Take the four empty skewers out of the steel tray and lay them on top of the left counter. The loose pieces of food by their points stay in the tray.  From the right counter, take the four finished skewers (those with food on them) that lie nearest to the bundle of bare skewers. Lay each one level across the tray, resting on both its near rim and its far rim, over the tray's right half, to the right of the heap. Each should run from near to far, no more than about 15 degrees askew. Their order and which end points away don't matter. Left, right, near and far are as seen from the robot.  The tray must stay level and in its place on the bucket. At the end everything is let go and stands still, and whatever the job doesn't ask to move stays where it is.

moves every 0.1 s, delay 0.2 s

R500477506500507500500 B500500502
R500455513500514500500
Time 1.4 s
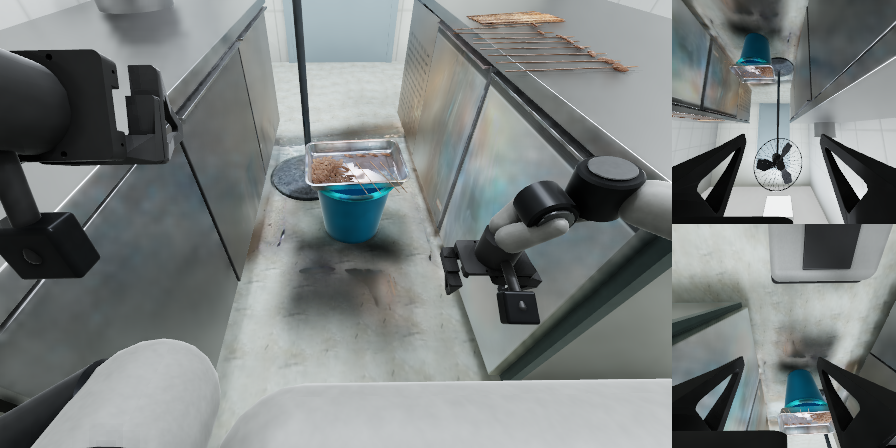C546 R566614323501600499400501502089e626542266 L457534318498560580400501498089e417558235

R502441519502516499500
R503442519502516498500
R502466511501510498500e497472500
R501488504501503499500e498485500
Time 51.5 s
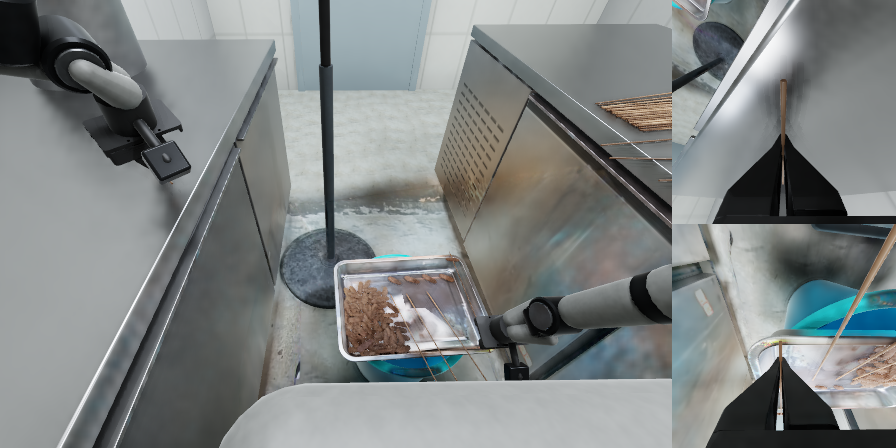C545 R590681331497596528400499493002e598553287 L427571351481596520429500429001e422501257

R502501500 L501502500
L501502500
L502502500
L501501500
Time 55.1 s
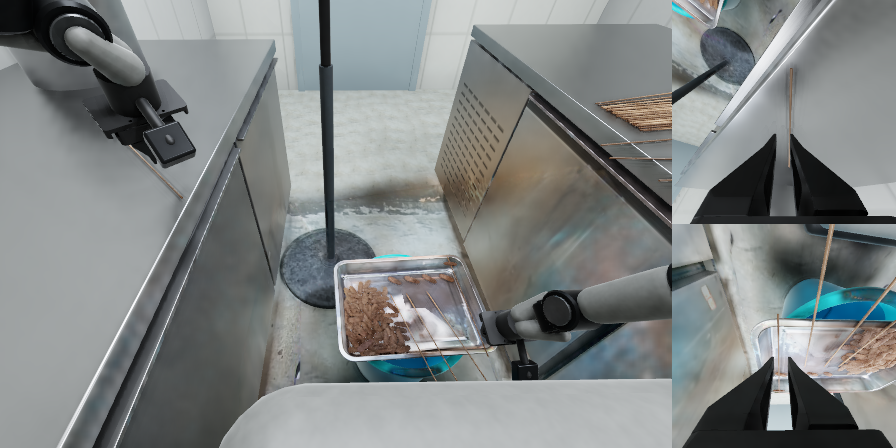C545 R589668329496595529400498491017e603541284 L435563350482596522425501434015e423498255

R503467501500502500500 L538499491500508501500
R503466503500503500500 L537499492501508501505
R503466503500504499500 L539500491501509501505
R501466502500504499500 L538500492501508500500
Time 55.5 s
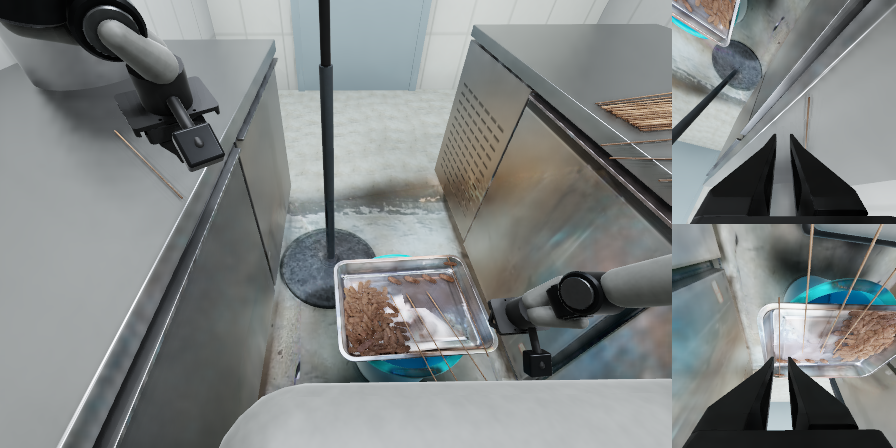C545 R589655329496596529400498493017e605530280 L448562346483596524419500441017e424497254

R501467502500505500500 L538502492501507500500
R502467502500506500500 L539504492501507499500
R503467502500506500500 L540506491501508499500
R501466502500506500500 L539508491501507498500
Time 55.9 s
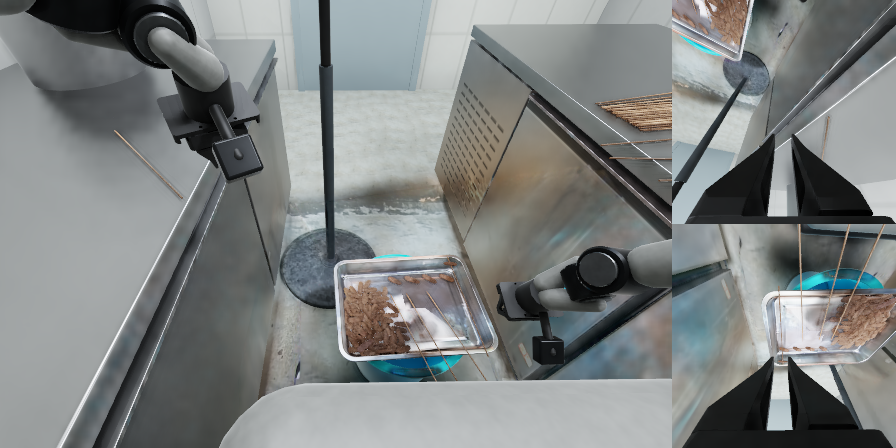C545 R589642330498596529400498499017e607521274 L462563343484595526414500449019e425495255

R502466502500507500500 L538510490501506498500
R501467502500507500500 L537511490500506498500
R501467503500508500500 L536513490500506499500
R500466503500509500500 L535516491501505498500
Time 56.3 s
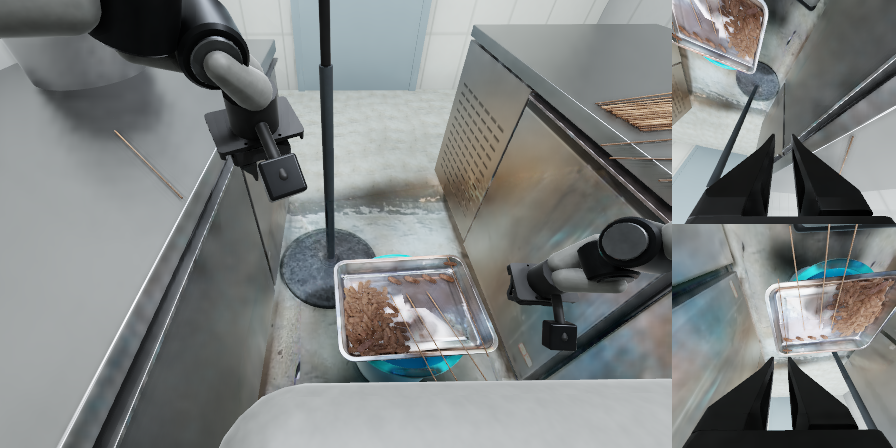C545 R589630330501596529400498507017e608513268 L476566340489595528410502456019e427495258

R499465504500509500500 L535518490500505498500
R499464506501509500500 L534519490500505497500
R499465505501510500500 L533523489500504497500
R499466504500510500500 L531525488499503497500
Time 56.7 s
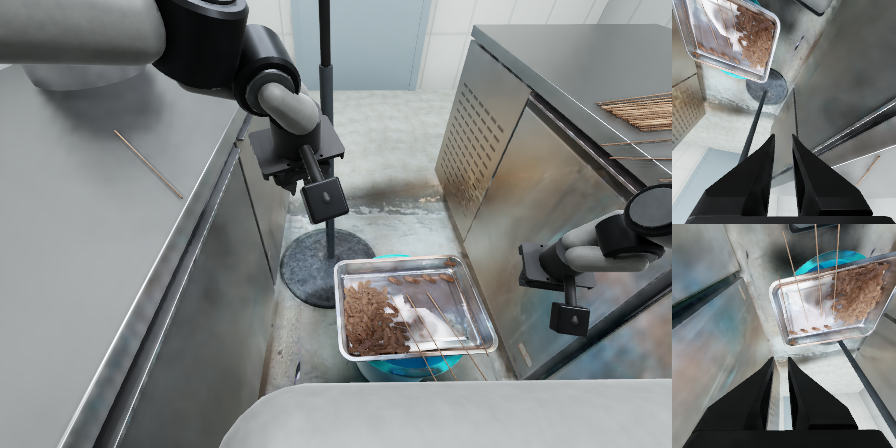C545 R590617330505596528402499520017e608507261 L489571337493595530408506462019e429495264

R499466504500509501500 L531525488499503497500
R498465504501509501500 L531526489499503496500
R499466503500509500500 L530528488499503496500
R498466503500509500505 L529528488499503496500
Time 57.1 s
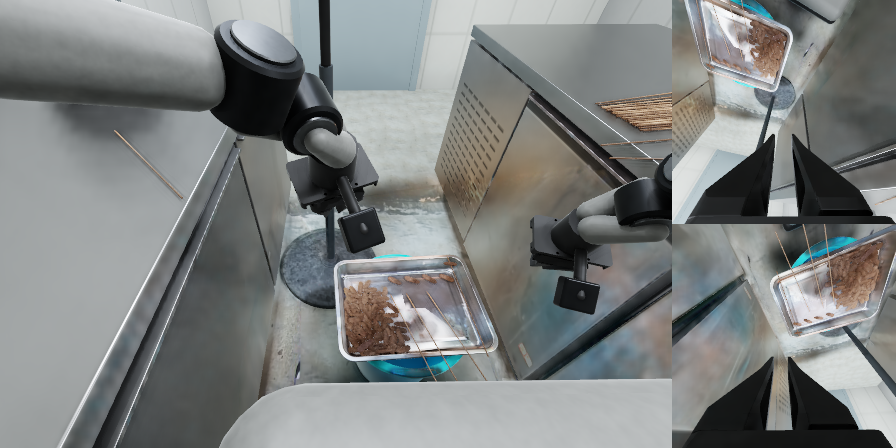C545 R590604331508596526406499533017e608502254 L501580334498595530407509464019e432498271

R498465504501509501505 L529528487499502496500
R497466503500508501500 L529527487499502496500
R498466503500509501500 L530527487499503496500
R498465504500509501500 L530528487499503496500
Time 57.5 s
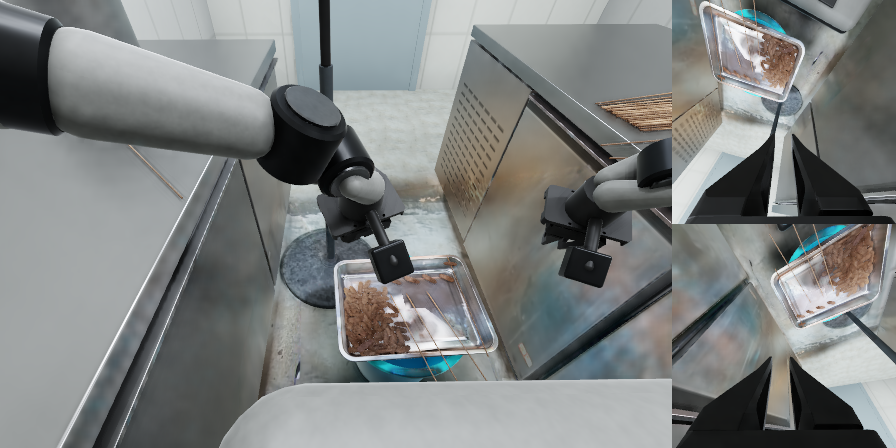C545 R590591332512596524411499545021e607499248 L511591330503596529407514465019e436503280

R499465503501509500500 L529528487499502496500
R501466504501509500500 L528528488499501496500
R503467504500511501500 L528527490499501495500
R504468505500511501500 L528527490499502495500
